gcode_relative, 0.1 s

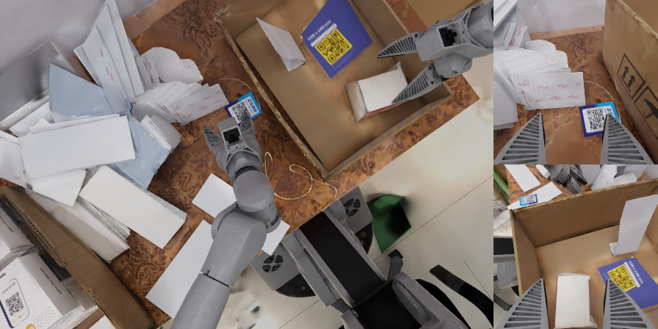R 507 -278 244, 12 40 -91, 95 -30 0, 93. L 655 58 81, 62 -15 -77, -24 -97 0, 96. Camera 487 107 1050, 5 -3 -100, -57 -82 0

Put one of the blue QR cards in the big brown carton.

T1 G91 G1 X2.8 Y0.0 Z3.4 A-0.1 B-0.5 C0.1 S93.1
T2 G91 G1 X7.2 Y-11.6 Z-9.6 A-0.2 B-1.5 C-0.1 S97.4
